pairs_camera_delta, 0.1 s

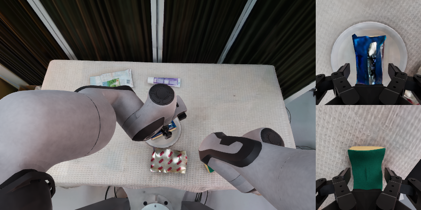R 245 229 784, -15 43 89, 37 86 -35, 64. L 13 89 818, 1 36 93, 44 84 -33, 72. Camera 846, -1 -37 -93

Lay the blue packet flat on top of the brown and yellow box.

R: position x=+4 y=-7 z=-17 rotation rx=+0.0 ry=+0.0 rz=+0.1 grip=+21 | L: position x=+1 y=-8 z=-17 rotation rx=-0.4 ry=+0.2 rz=+0.4 grip=+8
